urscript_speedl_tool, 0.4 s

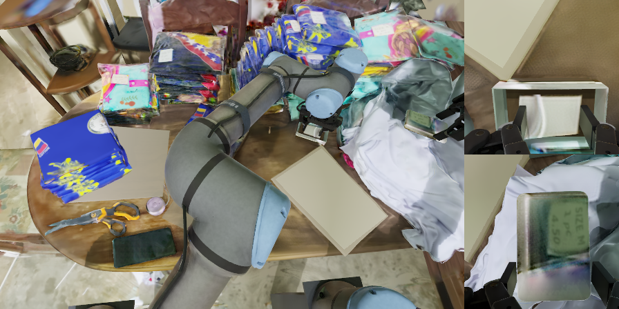R 581 534 394, -23 97 11, 46 0 89, 73. L 315 726 508, -1 100 -1, -93 0 36, 54. Camera 766, 3 87 48, 100 -4 0

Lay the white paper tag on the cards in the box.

speedl(in_tool([0.000, 0.000, 0.000, 0.00, 0.00, 0.00]), a=5) # right
rq_move(94) # right
speedl(in_tool([0.002, -0.001, -0.002, 0.01, -0.01, -0.01]), a=5) # left
rq_move(64) # left
